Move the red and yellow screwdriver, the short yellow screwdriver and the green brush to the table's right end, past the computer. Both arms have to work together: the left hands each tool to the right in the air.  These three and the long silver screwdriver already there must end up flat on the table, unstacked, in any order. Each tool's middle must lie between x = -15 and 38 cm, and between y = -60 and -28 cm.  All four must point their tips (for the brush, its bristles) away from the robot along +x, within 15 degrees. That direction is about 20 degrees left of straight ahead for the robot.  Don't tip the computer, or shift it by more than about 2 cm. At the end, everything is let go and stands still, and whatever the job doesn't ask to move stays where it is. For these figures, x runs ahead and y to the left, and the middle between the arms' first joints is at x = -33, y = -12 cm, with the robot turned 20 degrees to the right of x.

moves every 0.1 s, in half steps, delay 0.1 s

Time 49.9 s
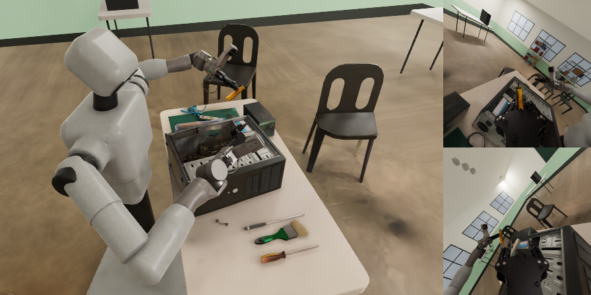C540 R520663470548500588554579470045e452662340 L515659534560514421441442444014e396655568

R472438582534490501500 L505436401467512506490
R474444575532490502500 L504440404469512510490
R474446570530490502500 L502446408470514511490
R480454558526494500500 L503454421474512509490
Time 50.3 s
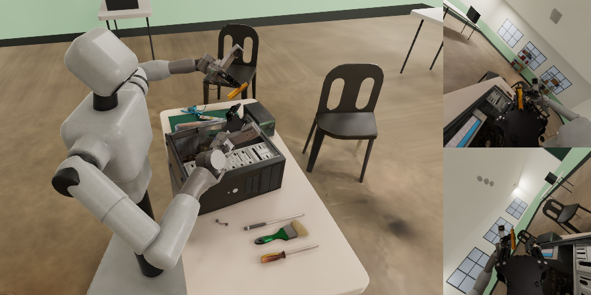C540 R515651486542480588555583492045e457669352 L516646515554497416441427465014e399655569

R482460551524496501500 L503462433478510508490
R484470541520496502500 L503470446482508509490
R486474534516496500500 L502474455485508507490
R491478528513496500500 L502480465488506504490
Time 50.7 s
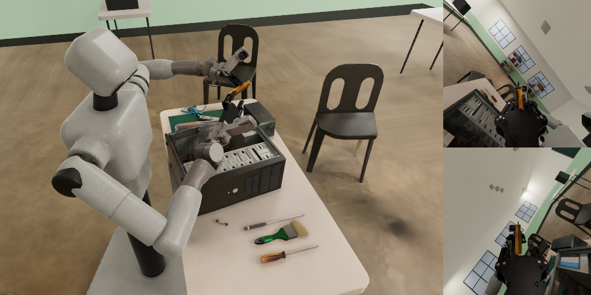C540 R511643495540467586555583507045e459673362 L517638503549486414444419481014e404653570

R493482526511498501500 L503486469491506505490
R497492515507500502500 L500494482495504504490
R498498507 L499498493
hold
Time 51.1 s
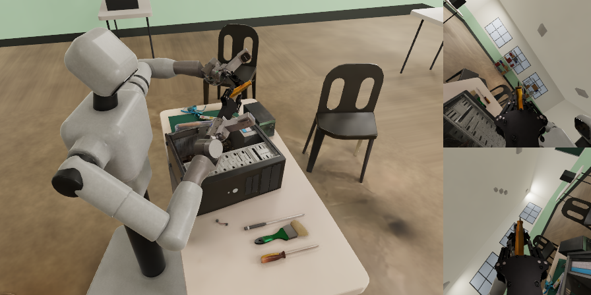C540 R510640498539462584555583512045e460674367 L518635499546483413446417488014e407651571

hold
hold
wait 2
R500500500500500500460
R500500500500500500460
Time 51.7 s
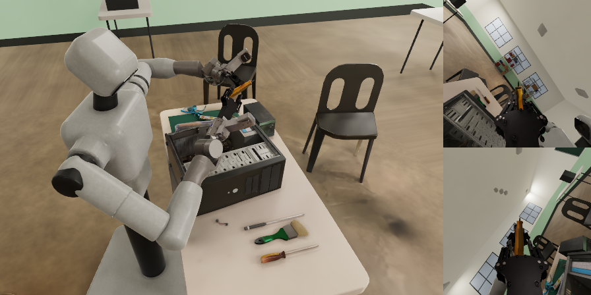C540 R510640499539462584554583513039e460675367 L518635498546483413446417488014e407651571

R500500500500500500468
R500502500500500500477
R500502500500500500477
R500502500500500500477
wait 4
L500500500500500500522
L500500500500500500522
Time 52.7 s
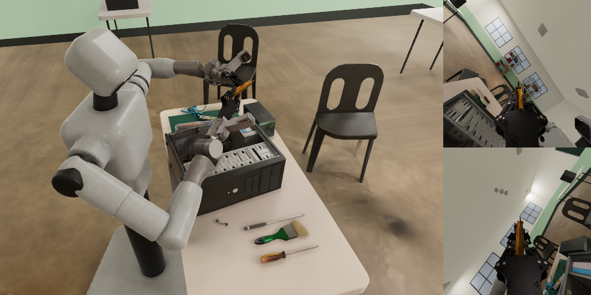C540 R510640499539461584555583513023e460675367 L518635498547483413446417487015e407651571

L500500500500500500518
hold
hold
hold
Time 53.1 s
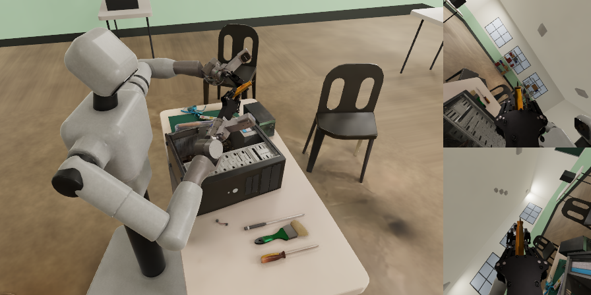C540 R510640498539461584554583513023e460675366 L518635498546483413446417488034e406652571

hold
R503504487496500498490 L494502528500494500500
R507510477492502499490 L488500558500488500500
R514524457486504499490 L485502571500484500500
R516534446483504498490 L484504569500484500500
R521538444483506498490 L484506562500486500500
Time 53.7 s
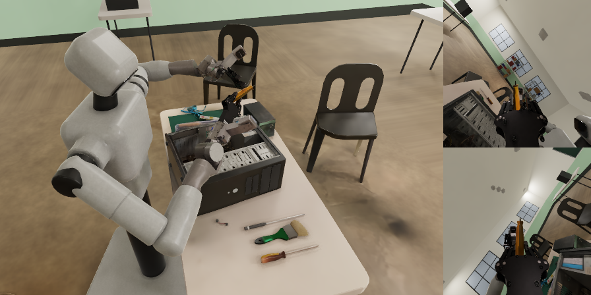C540 R512644493540467586555583506023e459673361 L515635509553482417447417484034e399656569

R520538445482506500490 L484506554500488500500
R519542444480504498490 L485506545501490502500
R519540444480504498490 L486506540501490502500
R520540445482506500490 L489508534500492500500
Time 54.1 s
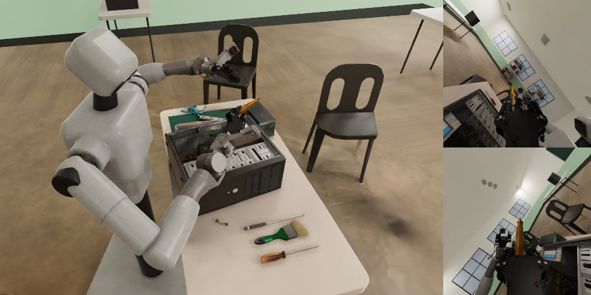C540 R516652482542479588556583493023e455670350 L512636518559482421448417480034e393660566

R519540444480506498490 L490508529500494500500
R517542445482506500490 L490506526500494500500
R519540444482506500490 L492506522
R517542442479506499490 L492506519501496502500
